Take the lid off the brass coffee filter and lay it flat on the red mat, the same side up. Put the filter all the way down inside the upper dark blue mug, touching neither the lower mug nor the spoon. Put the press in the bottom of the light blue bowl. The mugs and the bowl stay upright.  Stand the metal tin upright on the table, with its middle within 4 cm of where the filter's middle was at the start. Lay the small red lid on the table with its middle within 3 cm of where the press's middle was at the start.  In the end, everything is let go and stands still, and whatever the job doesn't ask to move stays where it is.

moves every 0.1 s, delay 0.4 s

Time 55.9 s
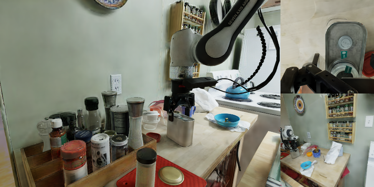C512 R541563392503600498413502450088e629423373

R496501501500500502460
R497501500500500502460
R497501500500500502460
R498501500500500502460
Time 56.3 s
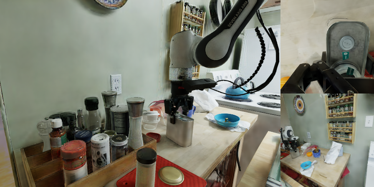C512 R541563393502600499413502450063e628423373

hold
hold
R502501500
R503501500
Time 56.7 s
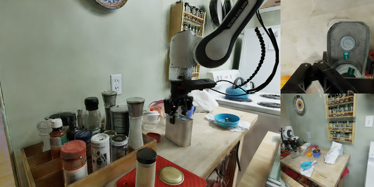C512 R540563393501600499413501450061e628423374

R503491500
R503480500
R510462500500499500490
R516444501
R529442502501497499490
R540447502501496499490
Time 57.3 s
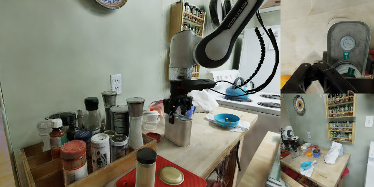C512 R540563393500600499413500450061e629423373

R550465502501496500490
R557480501500496500490
R559491502500496500490
R558496502500495499490
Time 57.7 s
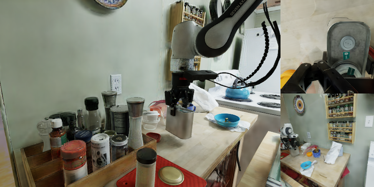C512 R542553394500600499413499450061e635421367

R554497505499495500490
R550496508499495501490
R547496512499496502490
R544496515499496502490
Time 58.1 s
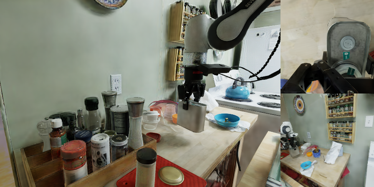C512 R558550396501600500415501447061e648420358

R541497518500496502490
R536498519500496503490
R528497516500496503490
R523499515500497502490
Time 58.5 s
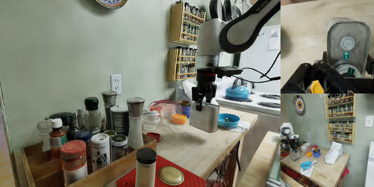C512 R572552401503600499417502445061e656420353

R519500514501497502490
R516500513501497501490
R515500512501497501490
R512498511501497501490
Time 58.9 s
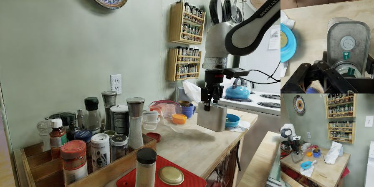C512 R581553405502600498418501443061e660420351

R510499509501497501490
R508500508
R507502507
R506503507
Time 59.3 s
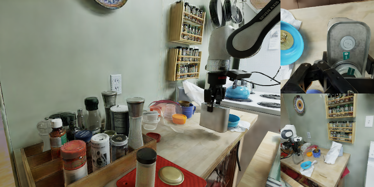C512 R585555408501600498418500443061e661421351

R505503507
R504501507
R502499506
R502497506
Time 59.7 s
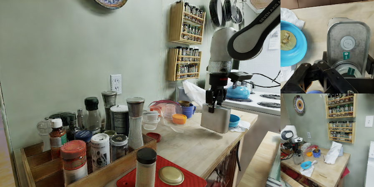C512 R587557409500600498418499442061e661421351

R501497505
R501497505
R501497505
R500497504
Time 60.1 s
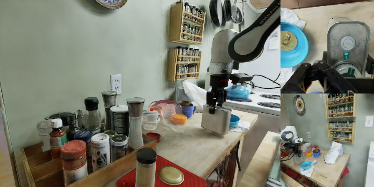C512 R588558409500600499418499442061e660420352

R499497502
R498497501
R498497500
R499498500
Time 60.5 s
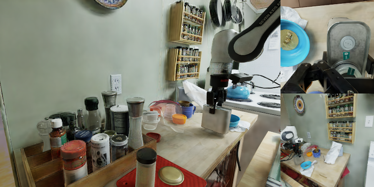C512 R588558410500600499419500441061e660420352

hold
hold
hold
hold
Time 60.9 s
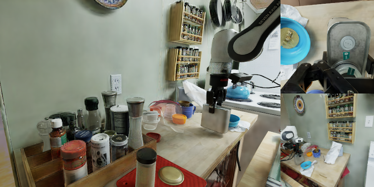C512 R588558411500600499420499441061e660420352

hold
hold
hold
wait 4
R498505501
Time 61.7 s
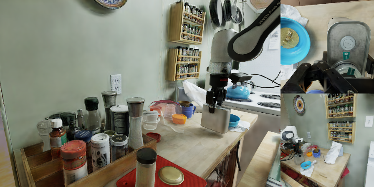C512 R588558411500600499420500441061e660420352

R496511503
R496515504
R495519504
R495519504
R496518503
R496514503
R496511503
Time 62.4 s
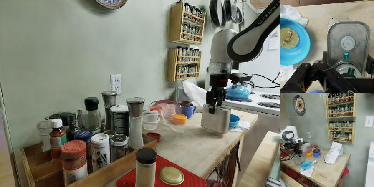C512 R588558411500600499420500440061e659420353

R496509503501501500527
R496507503501501501527
R496506503501501501527
R496506503501501501519
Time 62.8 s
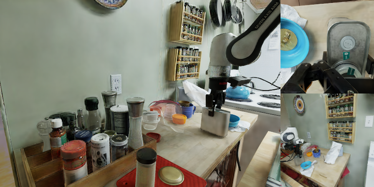C512 R588562411501600498420500440061e656420355

R498507501501501500510
R499506500
R499504499
R500502500
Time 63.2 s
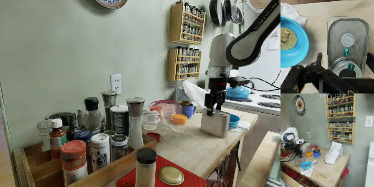C512 R587562411500600499420499440082e656419356

hold
hold
hold
hold
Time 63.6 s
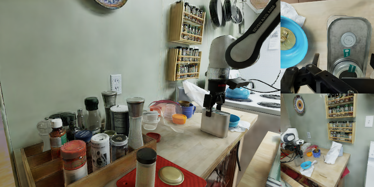C512 R587564412500600499419500441088e654419358

R500488499
R500477499
R498459497500498500500
R497443495500497500500
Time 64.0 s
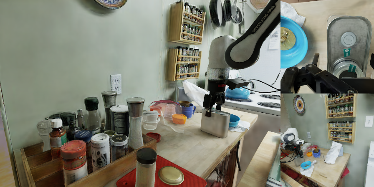C512 R587564412500600499419500441088e654419357

R487446489500490501500
R478456483500484502500
R473474478499478502500
R472489476498474501500
R473500477497472500500
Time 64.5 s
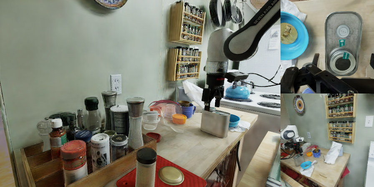C512 R585555413501600500420500440088e658420353

R472505478497471500500
R470509480497471500500
R467511482498470501500
R466513483498470501500
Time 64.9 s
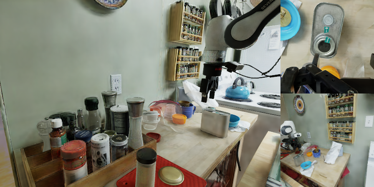C512 R577546409498600502432500426088e663421350

R465514484498470501500
R465513485498471501500
R465513486498471501500
R465513487498471501500
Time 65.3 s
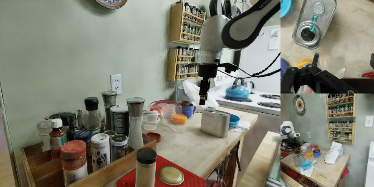C512 R569548404497600500454499411088e659420355

R464513488498470501500
R464513490498470501500
R463513491498470501500
R463513492499471502500
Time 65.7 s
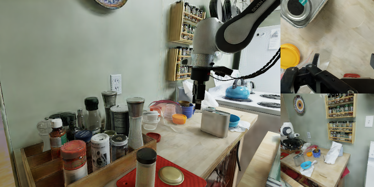C512 R558551399496600499484499401088e650419361

R463514493499471502500
R463514493499471502500
R463513494499471501500
R463513495499470501500
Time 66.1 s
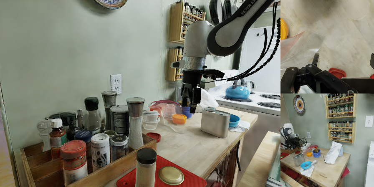C512 R548554397496600497512498401088e641420366

R462513496499470501500
R462514496499470502500
R463515496499471502500
R464517496499471502500
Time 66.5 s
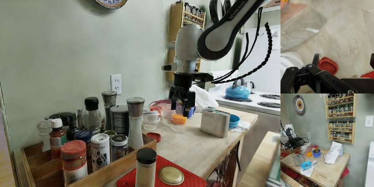C512 R540557396495600496535498406088e634421370

R464518496499471502500
R465522496499471502500
R466524497499472502500
R474520498499478501500
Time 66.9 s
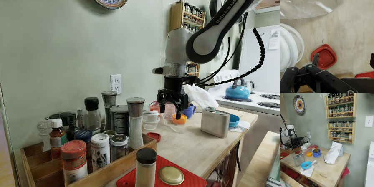C512 R530561395495600495559499419088e625425374

R479520500499484501500
R483519500499487501500
R486518500500489501500
R488517500500491501500
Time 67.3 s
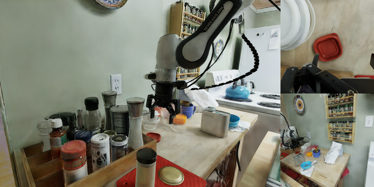C512 R521566394495600493578499437088e616429379

R490513499500492501500
R493511499499494501500
R494510499499495501500
R496510499500496501500
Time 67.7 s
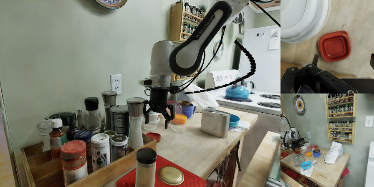C512 R517572394496600492584499446088e610433382

R496510499500496501500
R497509499500496501500
R497506499500497501500
R497504500500497501500
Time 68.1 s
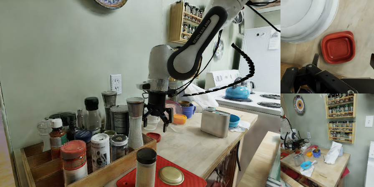C512 R515575394496600492586499449088e607435383

R498501500
R498500500
hold
hold
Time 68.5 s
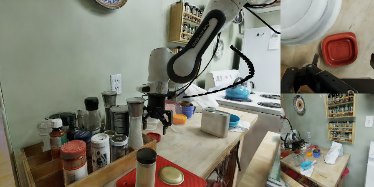C512 R515578394496600492586499449088e606436384

hold
hold
hold
hold
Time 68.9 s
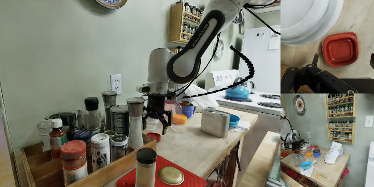C512 R515578394496600492587500450088e606436384

hold
R499502501
R499503503
R498505505
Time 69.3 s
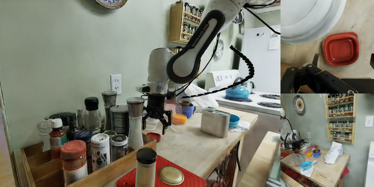C512 R515578394495600492588500452088e606437384

R498506506
R498507506
R499508504
R499508503
R499508503
R499508503
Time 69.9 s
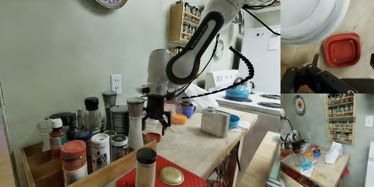C512 R514579395495600491588500452088e605437385

R500508503
R500505503
R500503503
R500501503
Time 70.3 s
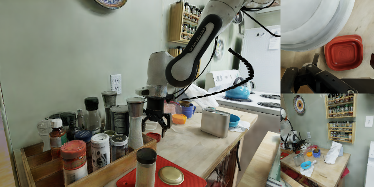C512 R514581395495599491588500452088e603439385

R500500504
R500500503
R500500503
hold
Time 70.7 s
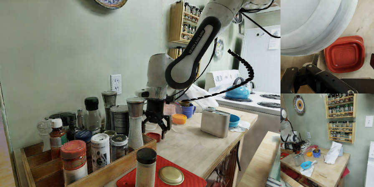C512 R514583395495599491588500452088e603439386

hold
hold
hold
hold
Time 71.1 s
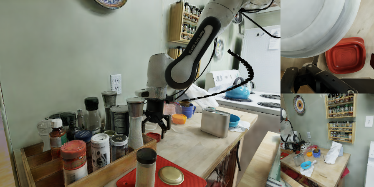C512 R514583396495599491588500452088e603439386

hold
hold
hold
R501500500500501500460
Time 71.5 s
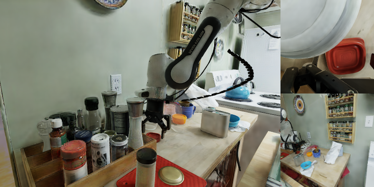C512 R514583396495600492588500452088e602439386

R500500500500501500460
R500500500500501500460
R500500499500501500460
R501500499500500500460
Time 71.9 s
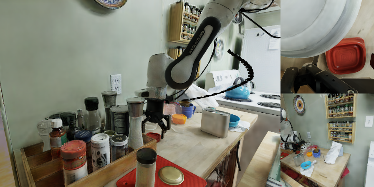C512 R514583396495600492588500452085e602440386

R501500499500500500460
R501500499500500500460
hold
hold
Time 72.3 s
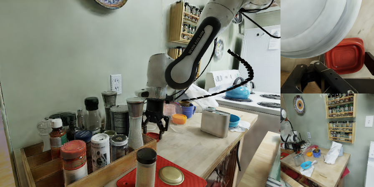C512 R514583396495600492588500452070e602439386

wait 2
R502495499
R503490499
R510486494
R517483489
R529479484
R539476481500499500490
R547477482
R552479484499499500490
R555482486499499501490
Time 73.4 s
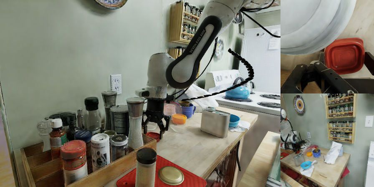C512 R515582394496600492588500452070e605438384

R556484488
R556485489499497502490
R556486489499497502490
R555486490500496502490
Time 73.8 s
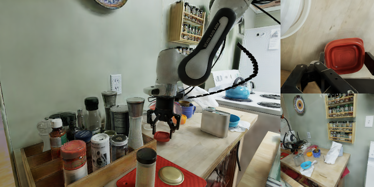C512 R525578389497600492588499453070e610433381

R554487490500496502490
R554488491500496502490
R554488492500497502490
R553490493501497502490
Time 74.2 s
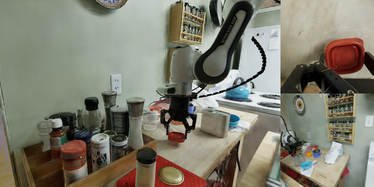C512 R539577385497600491589498454070e619427377

R550491494501497502490
R540491496502497502490
R533493497502497502490
R527494496501498502490
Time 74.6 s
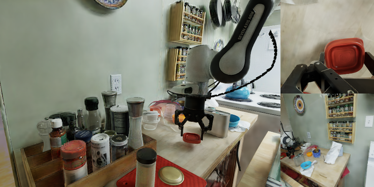C512 R553576381498599490590498457070e628423371

R524496496501498502490
R520497496500498502490
R517497498501498503490
R514498498500498503490
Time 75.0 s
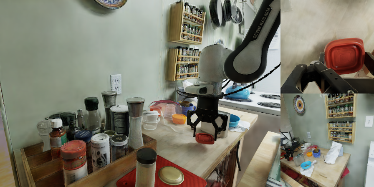C512 R565575380498600491591498458070e635421366

R512499499
R511501500
R510502500
R508501501
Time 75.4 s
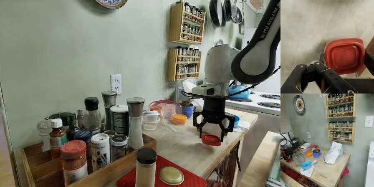C512 R569576378498600491591498459070e638420364

R506500501
R504499501
R503498502
R502498502
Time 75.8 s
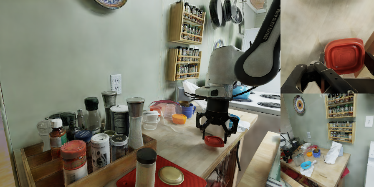C512 R572577378497600491591499459070e638420364

R502498502
R502498502
R502498501
R501498501
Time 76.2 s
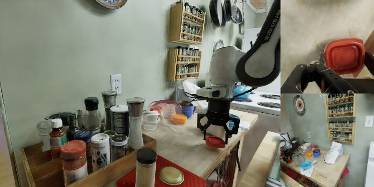C512 R572577377497600491591499459070e639420364

R501498500
hold
hold
hold
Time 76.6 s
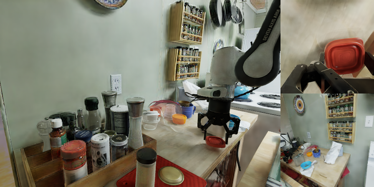C512 R573577378496599490592500460070e639420363

hold
hold
hold
R498506500
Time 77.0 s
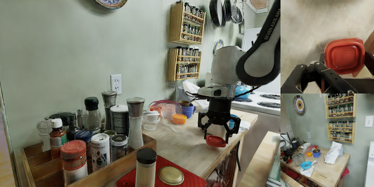C512 R573577378496599491592500460070e639420363

R497513500
R497516500
R498519499
R498519499
R497517499
R495513499
R494510498
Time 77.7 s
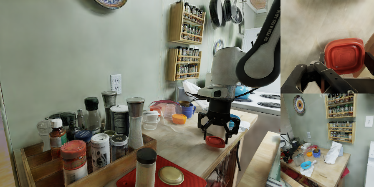C512 R573578378495600492592501460070e638420364

R493508498499500499518
R493506498499500500518
R493505499499500500518
R493505499499500500511
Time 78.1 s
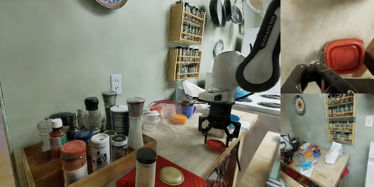C512 R574581378496600492592500460070e634421366

R494505499
R496504499
R498503500
hold
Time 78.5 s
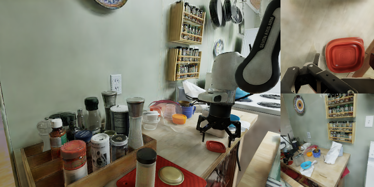C512 R573582378496600492592500460088e632421367

hold
hold
hold
hold
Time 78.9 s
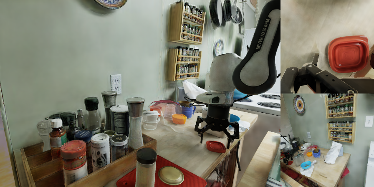C512 R572583378496599491592500460088e630422368

R501489501
R501480501
R501463501
R503448500
R504435501
R506427502
R509425504503501499500
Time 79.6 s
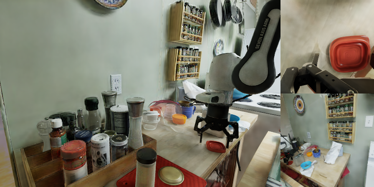C512 R571582378496599490592500460088e633422367

R511426505504502499500
R512435506504502498500
R513444506504503498500
R512464506504503498500
